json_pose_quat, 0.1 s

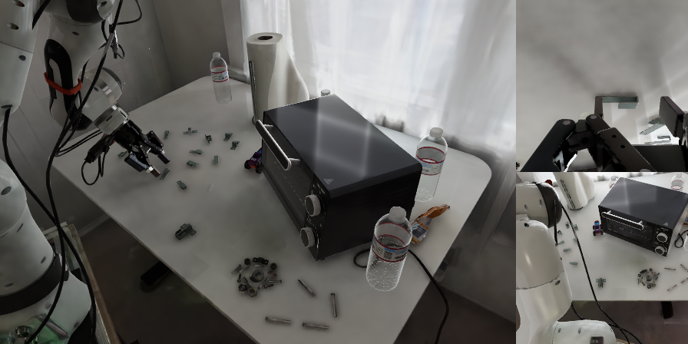R 325 361 19, 40 -40 -82, 70 72 0, 60. Camera 190 -541 647, 35 70 -62, 86 -51 -9
{"arm": {"position": [0.325, 0.361, 0.019], "rotation": [0.275, 0.360, 0.884, -0.114], "gripper": 0.060}}

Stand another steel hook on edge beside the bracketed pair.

{"arm": {"gripper": 0.056}}
